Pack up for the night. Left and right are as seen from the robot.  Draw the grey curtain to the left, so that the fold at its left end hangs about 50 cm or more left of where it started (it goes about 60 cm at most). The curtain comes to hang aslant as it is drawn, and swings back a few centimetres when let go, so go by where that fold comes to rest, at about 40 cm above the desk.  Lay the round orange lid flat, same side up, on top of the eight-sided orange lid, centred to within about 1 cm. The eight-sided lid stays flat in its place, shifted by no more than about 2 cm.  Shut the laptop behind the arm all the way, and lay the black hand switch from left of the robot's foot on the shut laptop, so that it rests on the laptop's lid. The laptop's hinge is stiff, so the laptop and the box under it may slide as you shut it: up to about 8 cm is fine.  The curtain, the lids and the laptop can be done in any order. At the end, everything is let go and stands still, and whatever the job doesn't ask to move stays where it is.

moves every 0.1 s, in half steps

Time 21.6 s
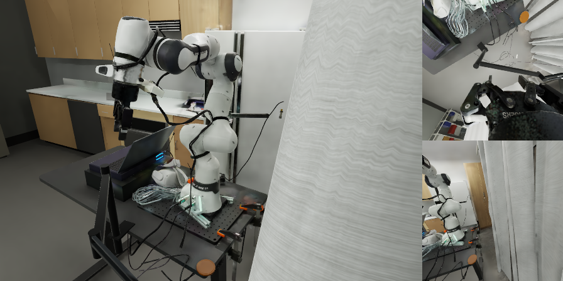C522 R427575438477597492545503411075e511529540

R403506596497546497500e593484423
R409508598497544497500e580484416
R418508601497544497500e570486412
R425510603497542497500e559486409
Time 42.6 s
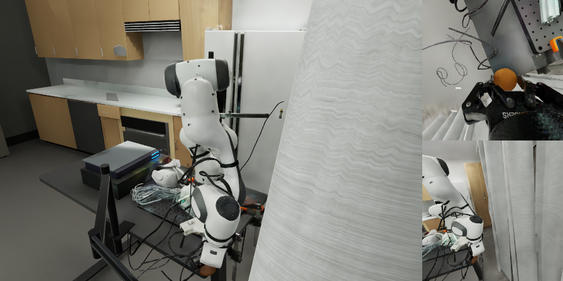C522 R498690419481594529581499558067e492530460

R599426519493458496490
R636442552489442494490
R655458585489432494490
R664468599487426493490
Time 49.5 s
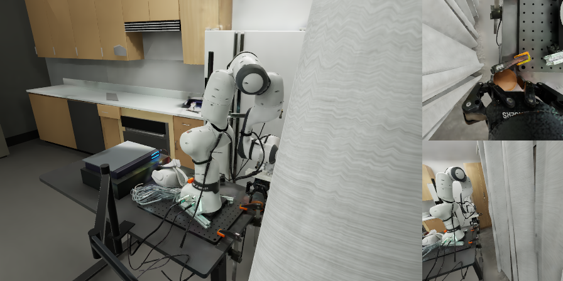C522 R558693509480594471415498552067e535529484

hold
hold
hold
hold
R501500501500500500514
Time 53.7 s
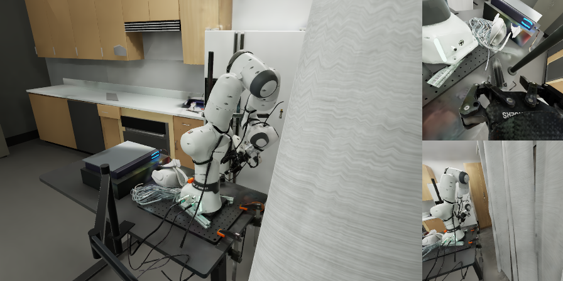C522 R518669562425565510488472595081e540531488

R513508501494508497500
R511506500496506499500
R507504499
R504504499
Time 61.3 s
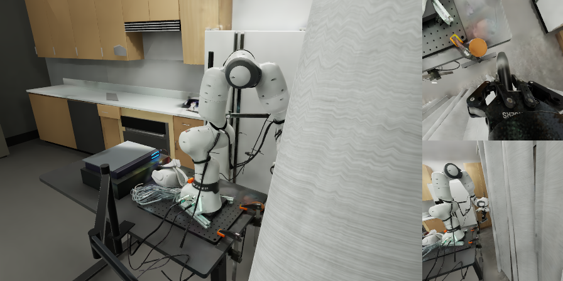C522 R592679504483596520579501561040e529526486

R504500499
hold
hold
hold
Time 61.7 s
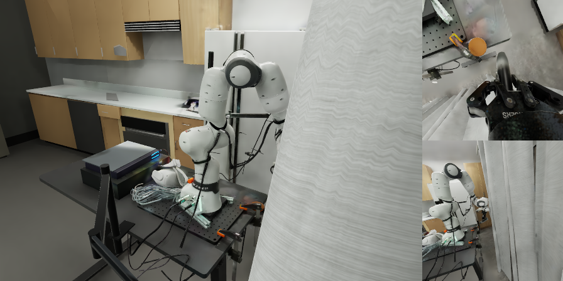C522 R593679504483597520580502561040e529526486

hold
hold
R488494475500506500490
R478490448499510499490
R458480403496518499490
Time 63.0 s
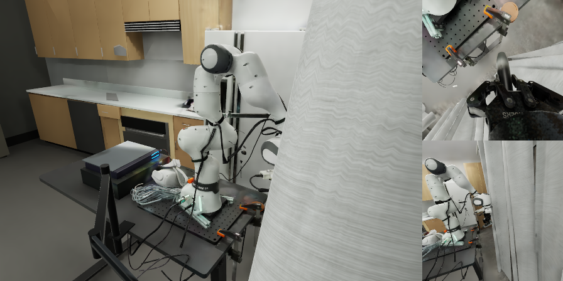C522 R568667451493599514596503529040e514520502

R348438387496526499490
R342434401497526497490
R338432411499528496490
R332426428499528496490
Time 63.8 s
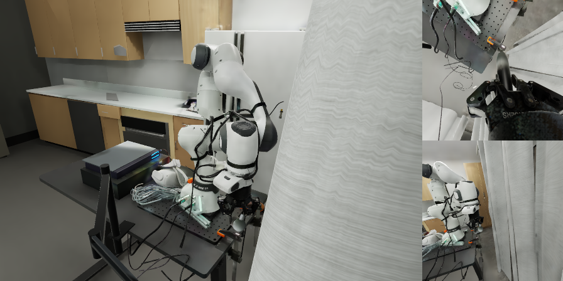C522 R520645423499599510600501495040e509521521

R325402502504528499490
R326398514506528497490
R326398520507528499490
R328400533508528497490
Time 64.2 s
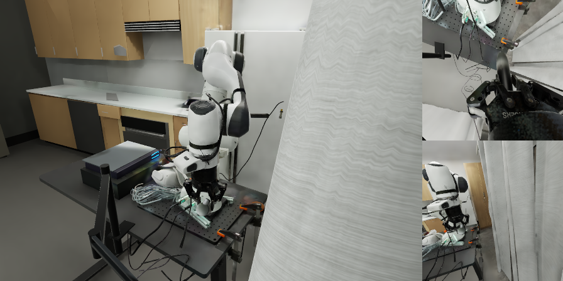C522 R494629423501599511597501478040e511524529

R332402543508528497490
R335408560510528496490
R337412572508528494490
R342420589508526494490
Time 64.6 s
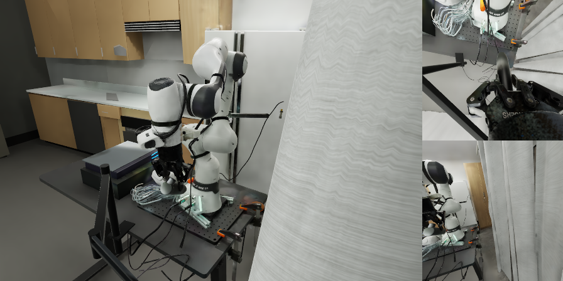C522 R469615431504599512592501461040e514525531

R348426603507526496490
R358434619507526496490
R365440629507524496490
R374448640507522493490
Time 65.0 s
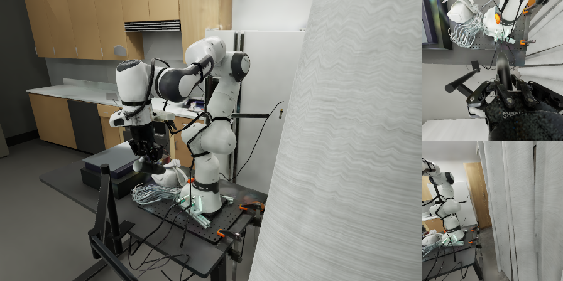C522 R447605448506599513584502447040e518527532

R378454647507520493490
R383466654507518490490e510488462
R386474657508516489490e495480453
R387488661510514484490
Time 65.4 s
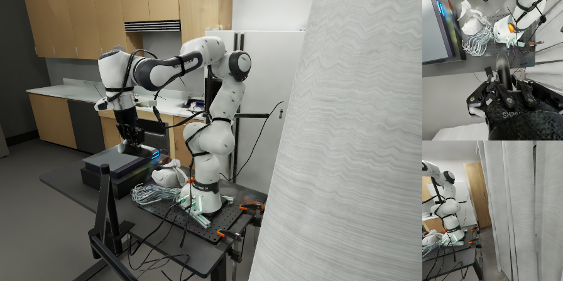C522 R429599471509599513577501436040e520527531

R387498661511512480490
R388514659512508476490
R390524661512504473490
R391538662514502469490
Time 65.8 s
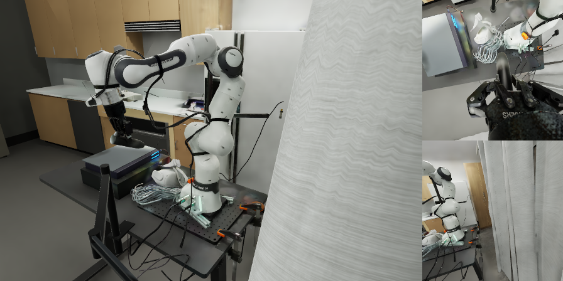C522 R414601496518597514572497431040e514524526

R396546664514500466490
R397554665515498464490
R397560668515496464490
R396562667515494464490
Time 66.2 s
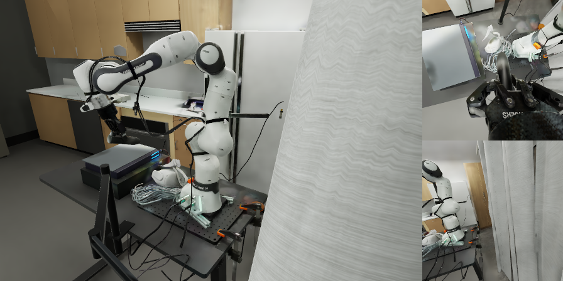C522 R401609520531593517570490429040e496520515

R393566667512494465490
R391568662511494463490
R388572659510496465490
R386578662508496463490
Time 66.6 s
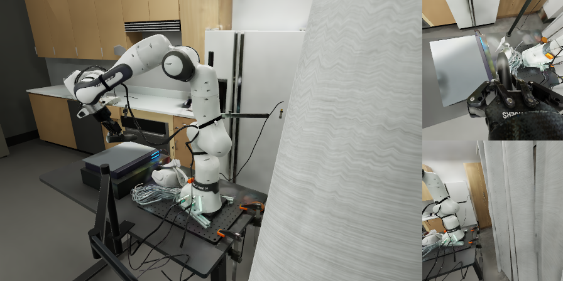C522 R389616545544587522568484429040e471524502

R384584664508496463490
R391588657505496463490e269662501
R401590647502496463490e292678537
R418602613497496469490
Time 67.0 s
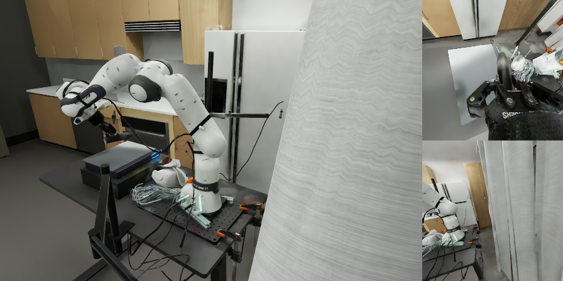C522 R376625569555579529566481427040e443540498

R434612587494498475490
R452612554491498483490
R466608534490498487490
R479590519489498492490
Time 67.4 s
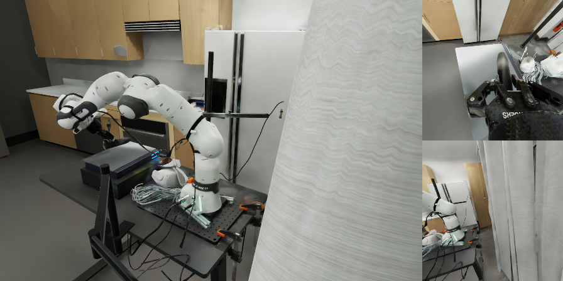C522 R369637578560574531565478427040e430555503

R487576510487498493490
R492568509486498494490
R496566507486498494490
R499570507486500497490
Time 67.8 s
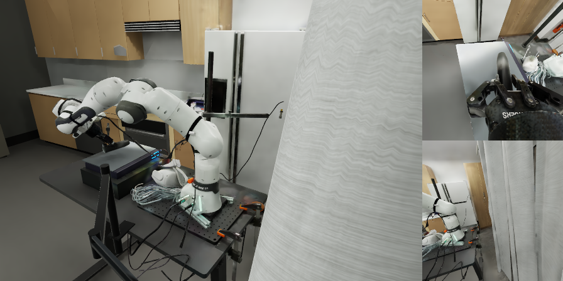C522 R367641579560573531565478427040e427559504

R500572506486500497490
R500576506486498497490
R501578504487498496490
R501568504489498497490
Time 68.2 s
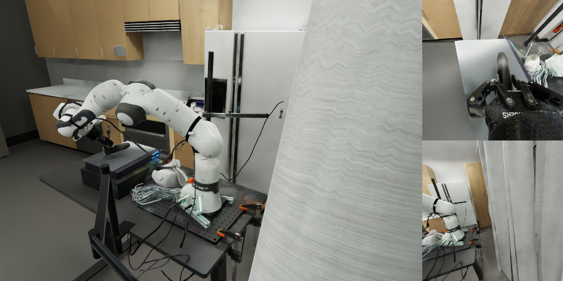C522 R367646579561573531565477428040e426561504

R503560503489500497490
R503550503487500499490
R503546503487502499490
R503544503487500499490
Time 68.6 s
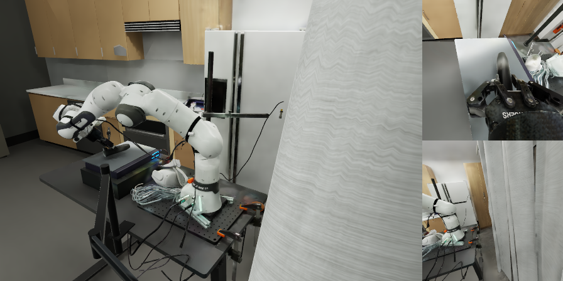C522 R367647579561573531565477428040e426562504

R503544503487500499490
R504540504489500497490
R503528506493500499490
R500514503
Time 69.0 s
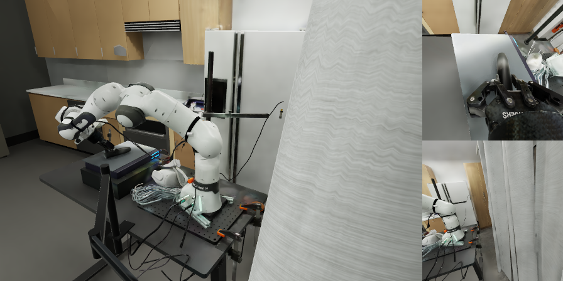C522 R367651580561574527565473428040e425564506

R500514497
R501514496
R501514496
R501508496499500499535
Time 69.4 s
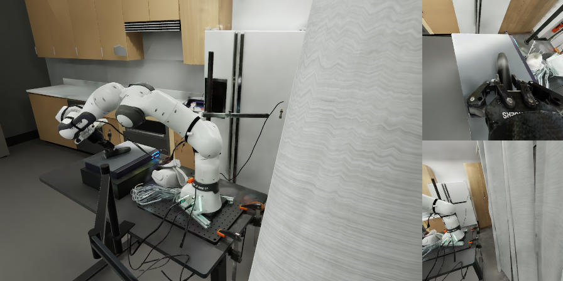C522 R367651580561574527565473428040e425564507

R501504496499500499535
R501504496499500499535
R500500497499500499528
R490484493500500500519
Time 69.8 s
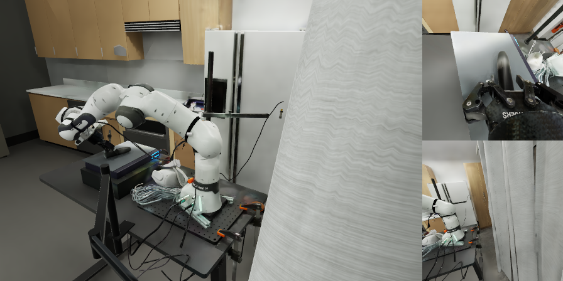C522 R367652580561574527565473429069e425565507

R483468489500500500511
R464442479
R452420472
R446396469
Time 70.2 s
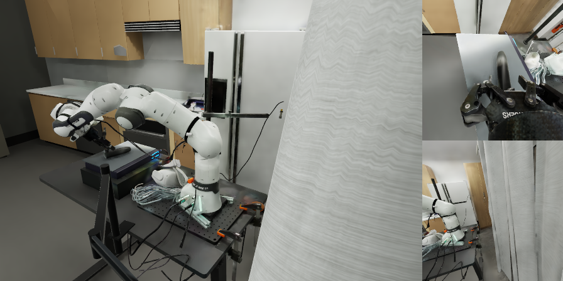C522 R362645577561575527565473429075e424567508

R445382474
R455388481
R465402488
R474428492
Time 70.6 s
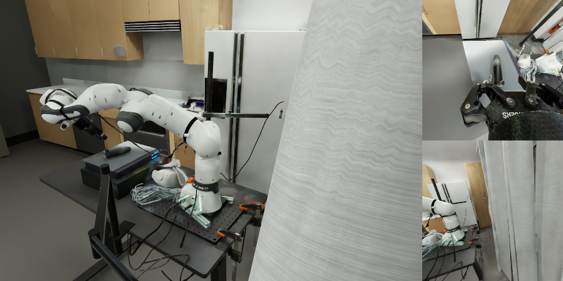C522 R356627574561575526564472429075e422574514

R480448495
R486472497
R490488499
R493494496
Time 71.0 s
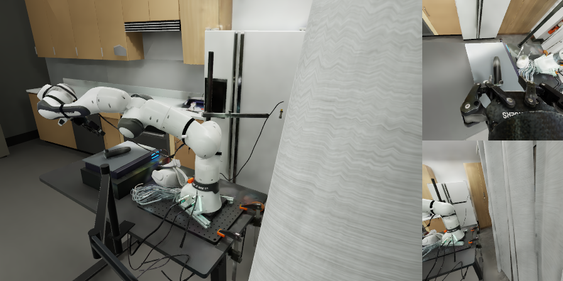C522 R354624575560575526565472429075e421580519

R496494493
R498492490
R500488492
R501490493
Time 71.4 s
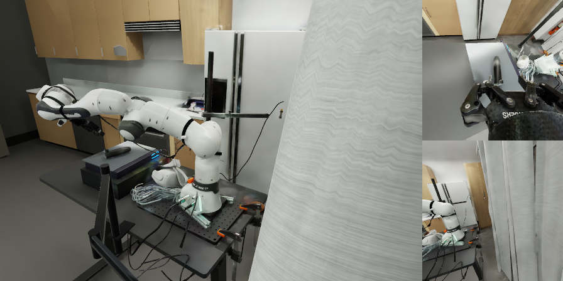C522 R354624574561575527565473429075e421583520

R500492497
R501496501
hold
hold
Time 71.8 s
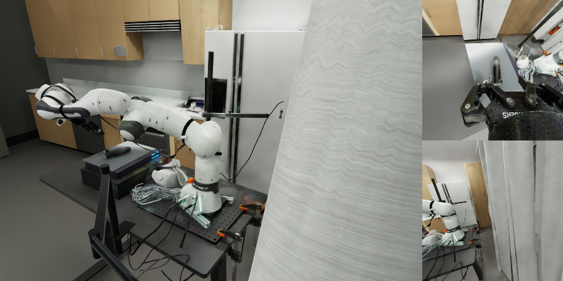C522 R354623573561575527565473429075e421583520

hold
hold
hold
hold
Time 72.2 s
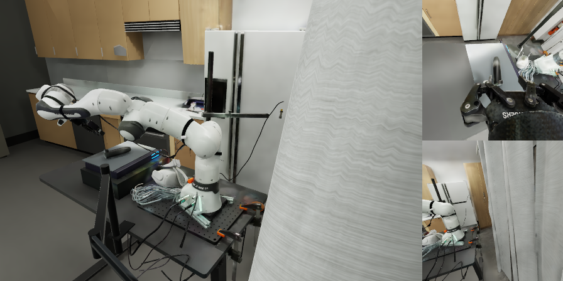C522 R354624574561575527565473429075e421583521

hold
hold
hold
hold
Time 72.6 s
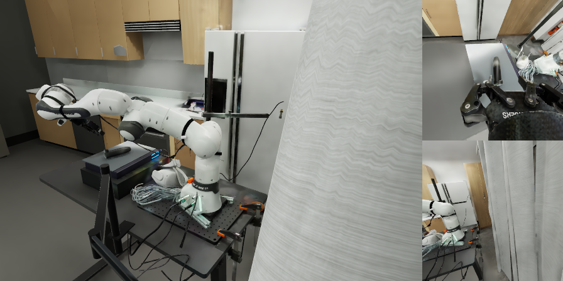C522 R354624574561575527565473429075e421583521

hold
hold
hold
hold
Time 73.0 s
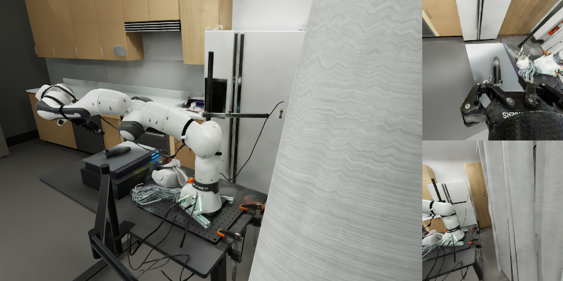C522 R354624574561575527565473429075e421583520

hold
hold
hold
hold
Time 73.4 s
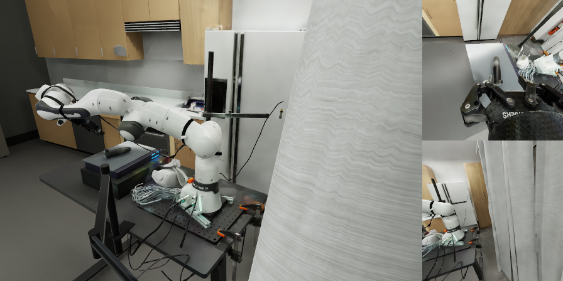C522 R354623574561575528565473429075e421583520

done
